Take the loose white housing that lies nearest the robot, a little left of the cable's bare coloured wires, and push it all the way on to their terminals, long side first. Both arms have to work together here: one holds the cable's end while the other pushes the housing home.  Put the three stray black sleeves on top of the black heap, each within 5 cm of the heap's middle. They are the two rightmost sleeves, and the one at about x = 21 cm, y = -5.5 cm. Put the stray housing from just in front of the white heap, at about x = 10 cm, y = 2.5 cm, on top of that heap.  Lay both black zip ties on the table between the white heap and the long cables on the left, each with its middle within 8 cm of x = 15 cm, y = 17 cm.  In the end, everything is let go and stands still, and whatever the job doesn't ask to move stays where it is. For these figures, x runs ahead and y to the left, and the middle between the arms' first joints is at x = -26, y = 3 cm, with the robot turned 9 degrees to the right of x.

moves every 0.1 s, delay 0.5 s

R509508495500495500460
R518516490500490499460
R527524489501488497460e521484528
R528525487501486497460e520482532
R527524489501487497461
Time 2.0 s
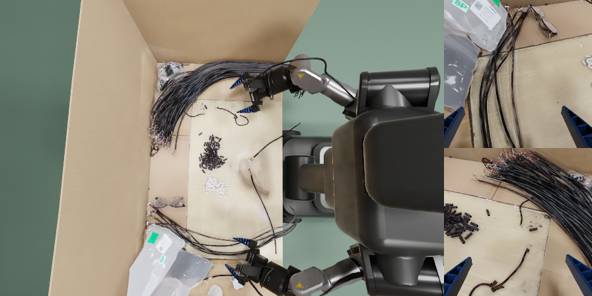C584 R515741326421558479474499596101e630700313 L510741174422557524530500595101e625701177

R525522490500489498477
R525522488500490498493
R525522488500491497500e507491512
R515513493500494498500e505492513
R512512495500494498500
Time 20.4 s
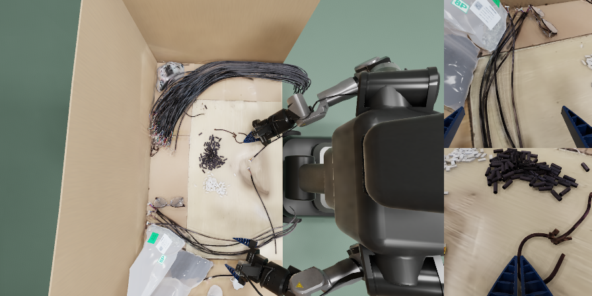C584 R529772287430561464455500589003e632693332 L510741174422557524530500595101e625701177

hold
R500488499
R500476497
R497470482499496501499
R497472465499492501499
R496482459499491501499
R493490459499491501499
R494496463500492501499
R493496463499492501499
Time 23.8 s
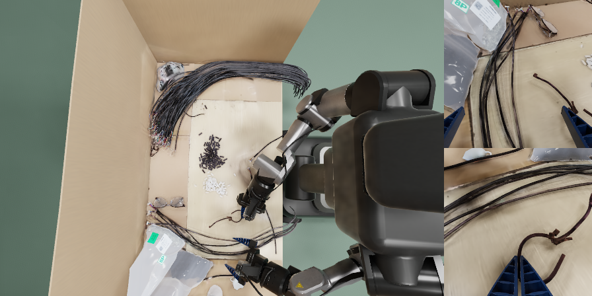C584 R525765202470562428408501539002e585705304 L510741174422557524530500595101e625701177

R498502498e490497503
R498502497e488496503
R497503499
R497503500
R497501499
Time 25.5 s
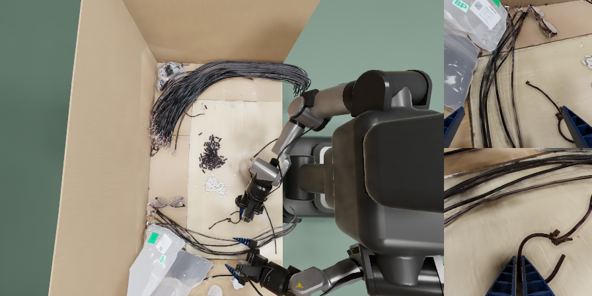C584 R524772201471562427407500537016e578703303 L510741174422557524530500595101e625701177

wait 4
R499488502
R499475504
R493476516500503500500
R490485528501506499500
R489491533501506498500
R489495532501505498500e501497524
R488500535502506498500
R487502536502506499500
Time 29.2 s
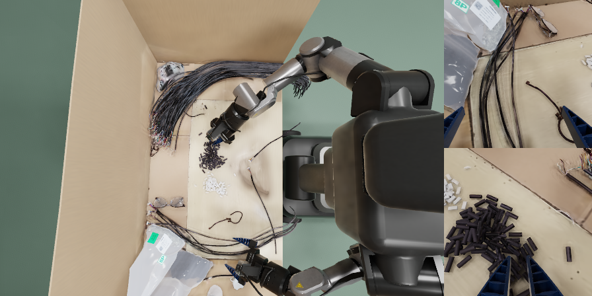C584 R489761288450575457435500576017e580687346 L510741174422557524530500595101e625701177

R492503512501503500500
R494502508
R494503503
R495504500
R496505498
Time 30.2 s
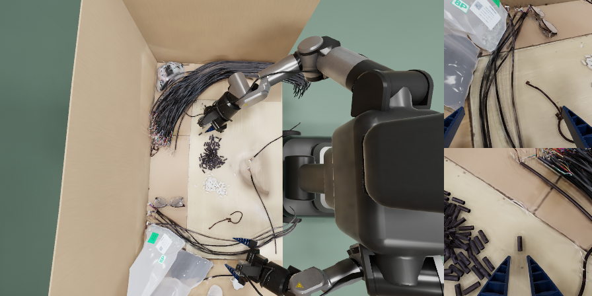C584 R483765299448577462441500581017e577686345 L510741174422557524530500595101e625701177

hold
hold
hold
hold
hold
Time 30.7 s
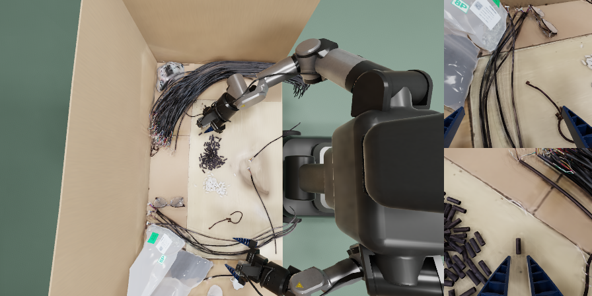C584 R482766299448577462441500581017e576687343 L510741174422557524530500595101e625701177

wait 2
R496504497
R492506495
R492506493
R493504495
R495503496
R497504498
R498505498
R499505499
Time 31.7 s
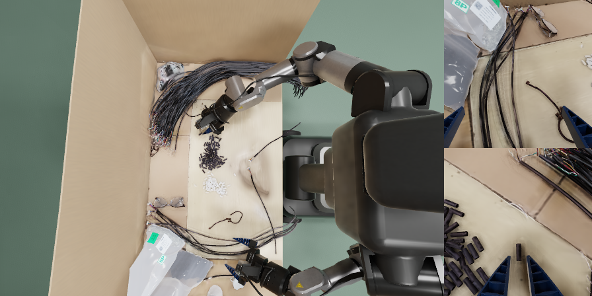C584 R479768297448577462441500581017e574688341 L510741174422557524530500595101e625701177

R498504499
R498504499
R499504499
R499502499
hold
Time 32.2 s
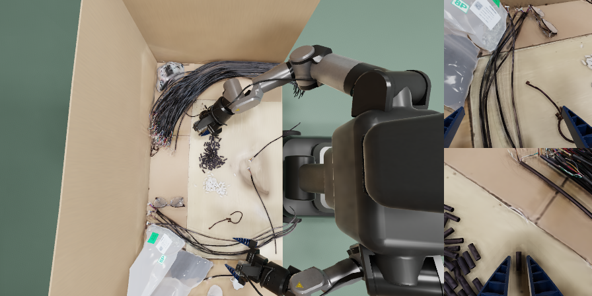C584 R478771296448577462441500581017e572688338 L510741174422557524530500595101e625701177

hold
hold
R501500500500500500484
R501500500500500500484
R500500500500500500495
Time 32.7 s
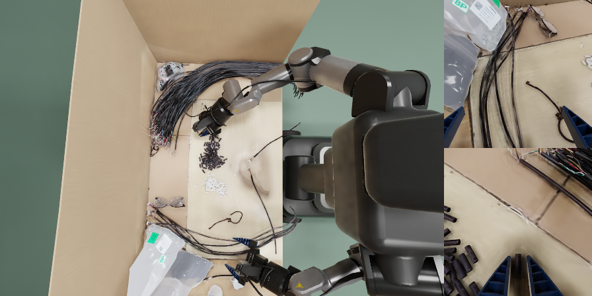C584 R477772296448577462441500581017e571689337 L510741174422557524530500595101e625701177

hold
hold
hold
hold
hold
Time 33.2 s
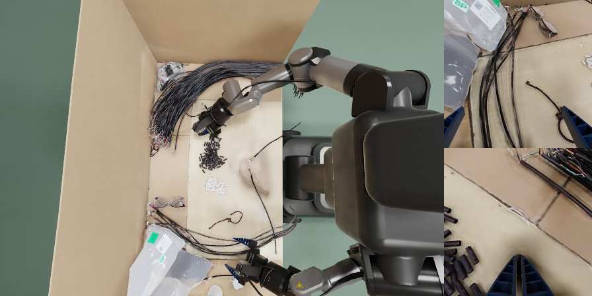C584 R477772296448577462441500581005e571689338 L510741174422557524530500595101e625701177

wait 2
R501488499
R502477497
R510477488
R518483479
R519489476
R519495475
R520500473
R520502474
R513502485
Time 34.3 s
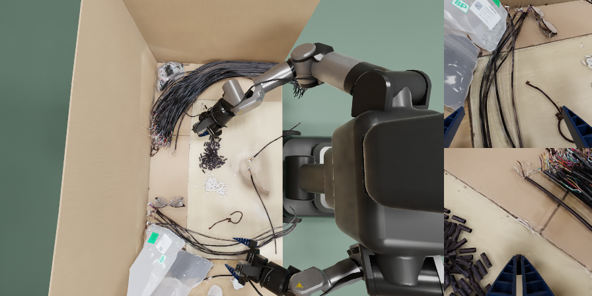C584 R480763291448577462441500581005e574688340 L510741174422557524530500595101e625701177

R511505488e509509491
R510507489e509510490
R510506487
R508505491
R506504494
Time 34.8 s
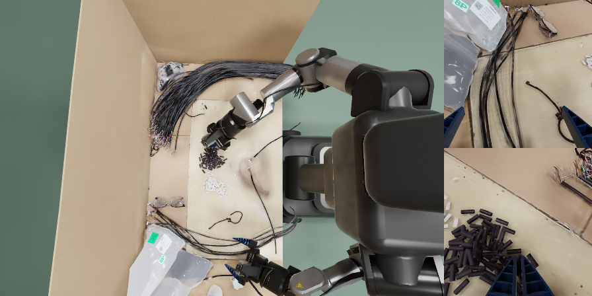C584 R488762279448576462441500581005e579693338 L510741174422557524530500595101e625701177

R505506497
R504506498
R503507499
R502507499
R502507499
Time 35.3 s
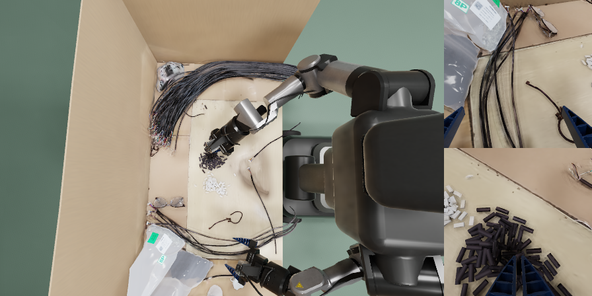C584 R491764275448576462441499581005e582696334 L510741174422557524530500595101e625701177

R503507499
R502505499
R502503500
R502502500
hold
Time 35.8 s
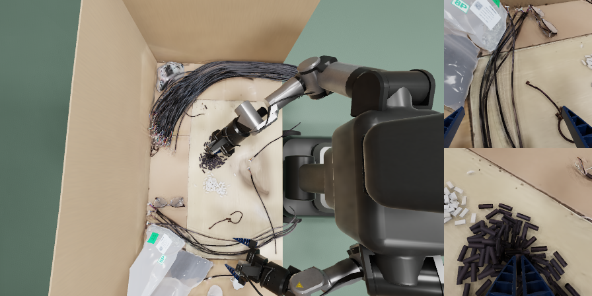C584 R491766274448576462441500581005e582696333 L510741174422557524530500595101e625701177

hold
hold
R501501500500500500514
R500500500500500500513
R500500500500500500509
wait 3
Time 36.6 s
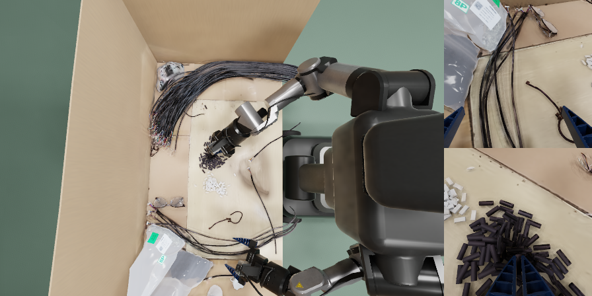C584 R492768274448577462441500581007e582697333 L510741174422557524530500595101e625701177

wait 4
R500489507500501500514
R500479513500502500514
R498483527500502500508
R499492535500502500500
R499496541501503500500
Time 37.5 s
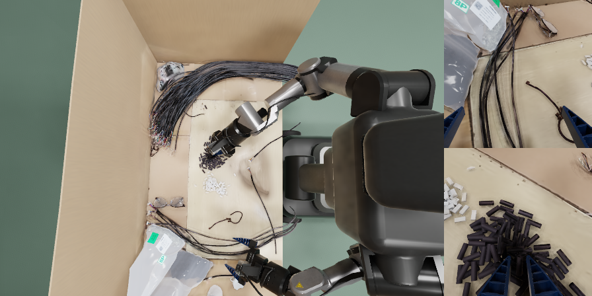C584 R492767274448577462441500581019e583696335 L510741174422557524530500595101e625701177

R499497525
R499499525500502500500
R499500531500502500500
R499501542501503500500
R499500527e507495508
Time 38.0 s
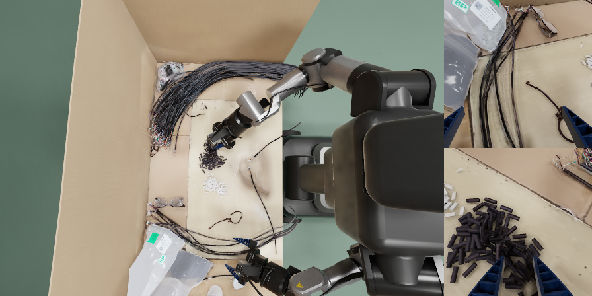C584 R492762286447577463444500583030e585692341 L510741174422557524530500595101e625701177

R499500527501502500500e507496507
R500500531500503500500
R499500541501504500500
R500500527
R499500527
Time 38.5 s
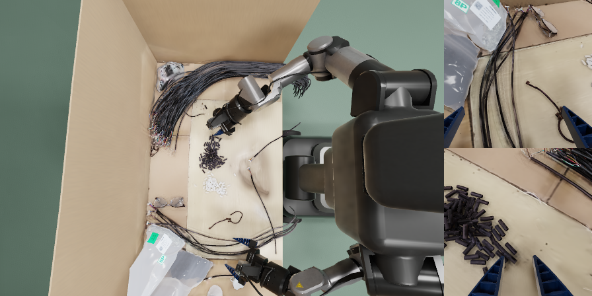C584 R492761300446577465446500584030e587688348 L510741174422557524530500595101e625701177

R499500532500502500500
R499501539501503500500
R500500525
R498502521500502500500
R497503519500502500500
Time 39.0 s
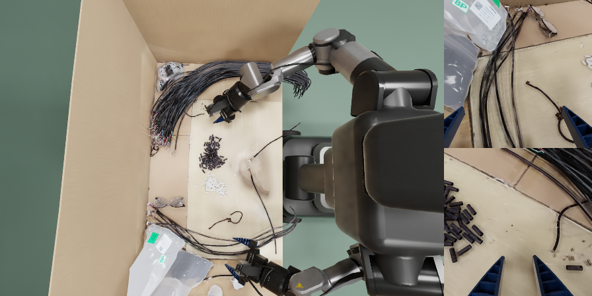C584 R492761312445576466448501586030e590684352 L510741174422557524530500595101e625701177

R495503520
R494500515500502501500
R494499512
R494500507
R493502503
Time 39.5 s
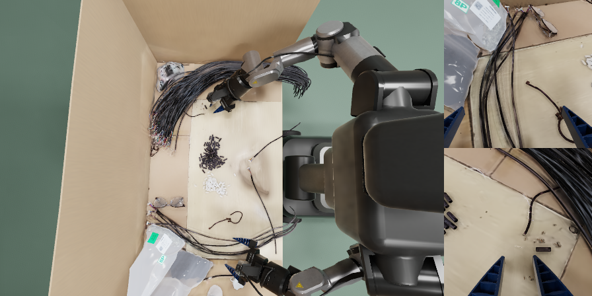C584 R492763325445577468451501587030e590681355 L510741174422557524530500595101e625701177

R492501499
R493502499
R494502499
R494502499
R494501499
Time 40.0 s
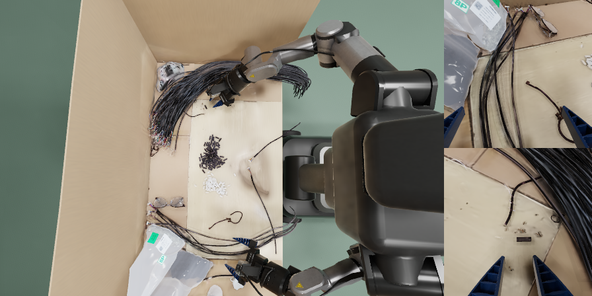C584 R491765330444577470453500588030e589681355 L510741174422557524530500595101e625701177

R495499499
R496498499
R497498499
R497498499
R497498499
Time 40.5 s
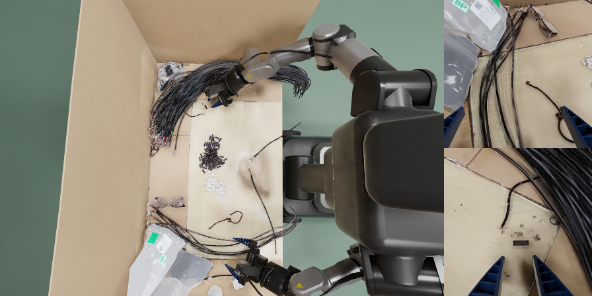C584 R490767330444577470453500588030e587682354 L510741174422557524530500595101e625701177

R498498499
hold
hold
R495503498
R491506496
R490506495
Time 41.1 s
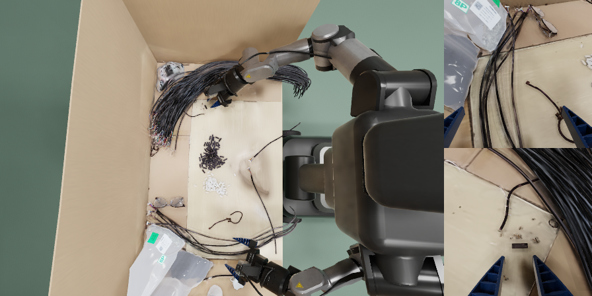C584 R489767330443577469453500588030e586682353 L510741174422557524530500595101e625701177

R491505496
R494503497
R497504498
R499505499
R499506499
R498505499
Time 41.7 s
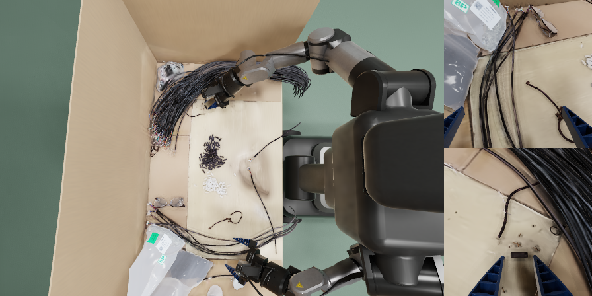C584 R485769329443576470453500588030e584684351 L510741174422557524530500595101e625701177

R498505499
R499504499
R499502499
hold
hold
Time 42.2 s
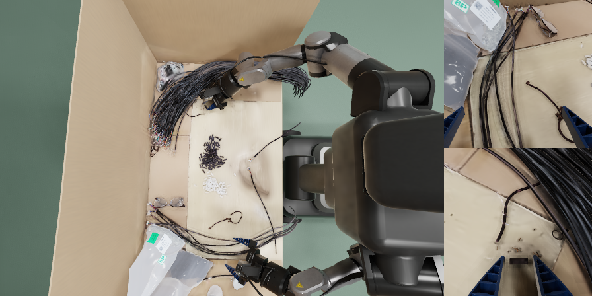C584 R484771328443576469453500588030e582685349 L510741174422557524530500595101e625701177

hold
R501500500500500500470
R501500500500500500470
R501500500500500500483
R501501501500500500483
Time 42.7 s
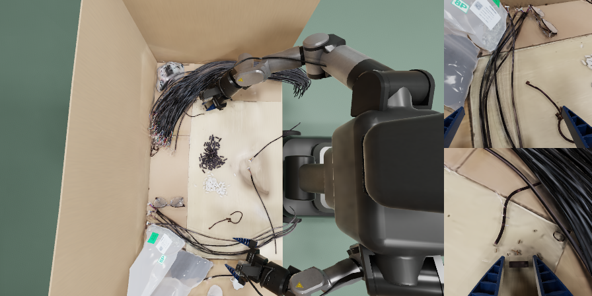C584 R483772328443576469453500588030e581685348 L510741174422557524530500595101e625701177

R501501501500500500482
hold
hold
hold
hold
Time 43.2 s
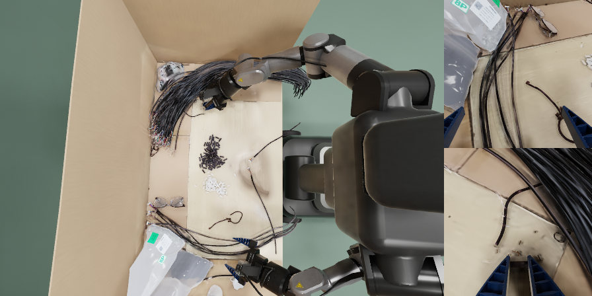C584 R483772328443576469453500588019e581685348 L510741174422557524530500595101e625701177

R500488498
R500475496
R502476484
R505484472
R507489468
R505494468
R505499464
R505500461
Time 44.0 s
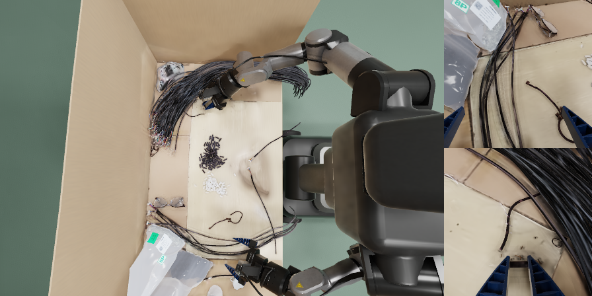C584 R483765326442576470454500589019e582684350 L510741174422557524530500595101e625701177

R506500462
R506500462
R506501462e503518478
R505501462e502518476
R504500464
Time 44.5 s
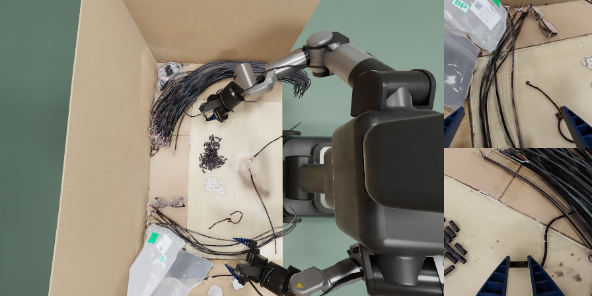C584 R485762309443576470453500588019e584687347 L510741174422557524530500595101e625701177

R504500468
R503500479
R502502483
R501504484
R502505483
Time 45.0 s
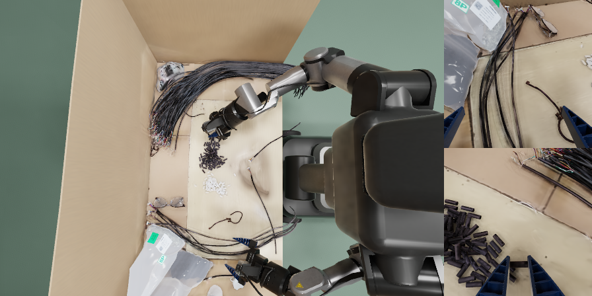C584 R487762291443576470453500588019e585694339 L510741174422557524530500595101e625701177

R501503487
R500502491
R499503494
R498504497
R498503497
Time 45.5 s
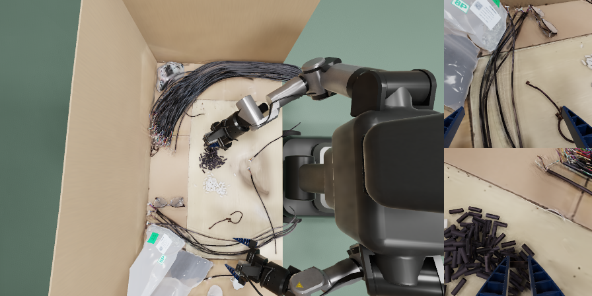C584 R489764282443576469453500588019e585698333 L510741174422557524530500595101e625701177

R498503497
R498503497
R498503497
R498502497
R498500498
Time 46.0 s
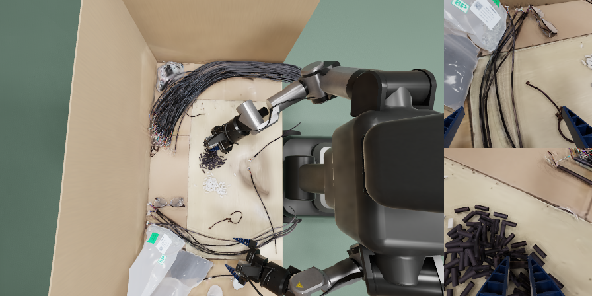C584 R489766280443577470453501588019e585699330 L510741174422557524530500595101e625701177

R498498498
R498498498
R498498499
R498498499
R498498499
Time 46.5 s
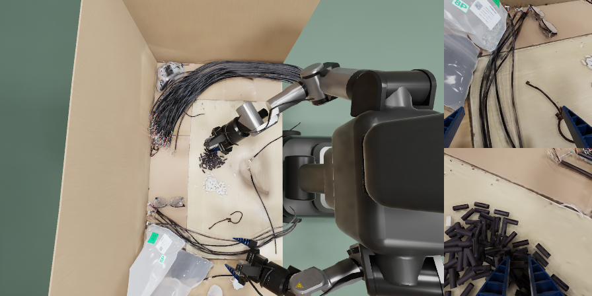C584 R489768279443577469453501588019e585699329 L510741174422557524530500595101e625701177

hold
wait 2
R500500500500500500514
R500500500500500500513
R500500500500500500510
hold
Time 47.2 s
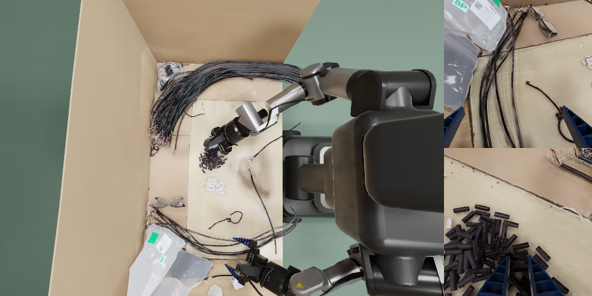C584 R489768279443576469453500588019e585699329 L510741174422557524530500595101e625701177

hold
hold
hold
hold
hold
hold
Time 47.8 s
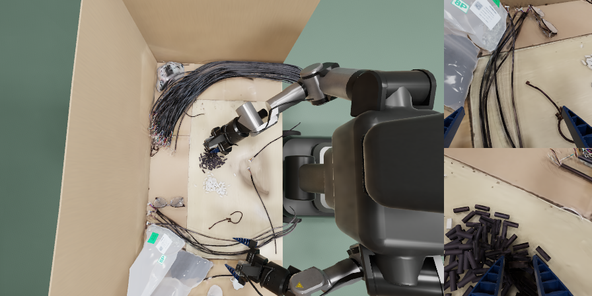C584 R489768279443576469453500588030e586699329 L510741174422557524530500595101e625701177

R500490506500502501487
R500481512500504502487
R500485526499507503492
R502494536499508503500
R503499539499508503500
R502500538499508504500
R502502540498509504500
R503503539498509504500
R503504540499509504500e521501500
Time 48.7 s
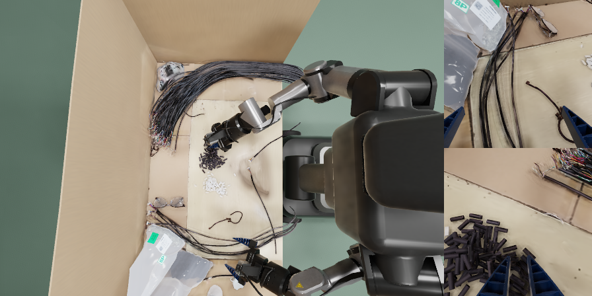C584 R488762286438573473459499591017e590699332 L510741174422557524530500595101e625701177

R503504539499509503500e519501499
R503504535498508502500
R503503522499505502500
R501505519500505502500
R500507517499505502500
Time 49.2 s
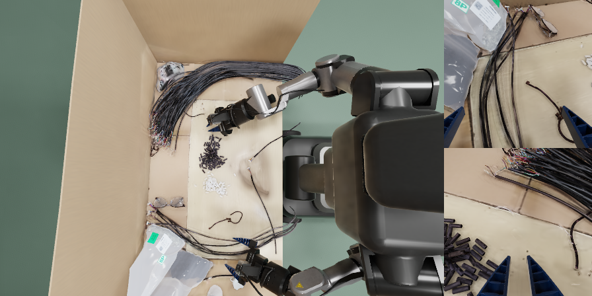C584 R487761304428567480472498596017e598698336 L510741174422557524530500595101e625701177

R500507517499505502500
R500506514499505501500
R501505510499504501500
R500506506
R499507504
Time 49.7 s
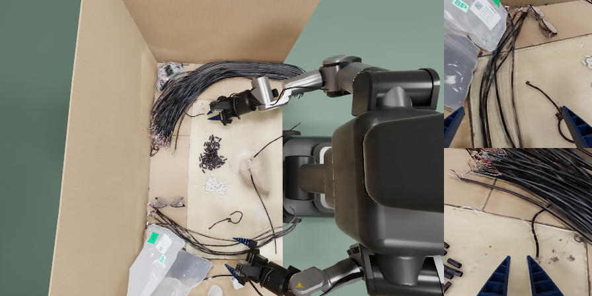C584 R487762316423563486481499598017e602698336 L510741174422557524530500595101e625701177

R498506502
R496503500
R497504500
R497504500
R497503500
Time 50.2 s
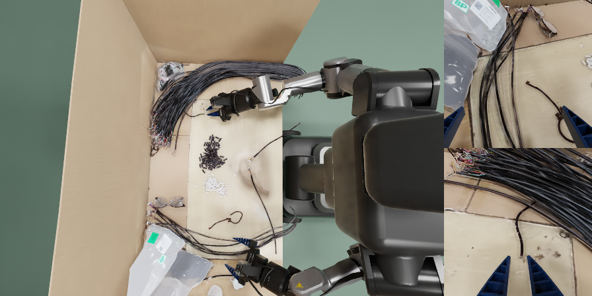C584 R487765320422562490486499599017e603699335 L510741174422557524530500595101e625701177

R498501500
hold
hold
hold
R494504499
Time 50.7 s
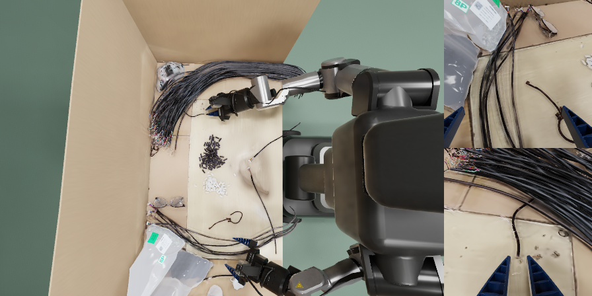C584 R485766320422562490486499599017e601699334 L510741174422557524530500595101e625701177

R489506498
R488506497
R489504498
R493504499
R495504499
R497505498
R497505498
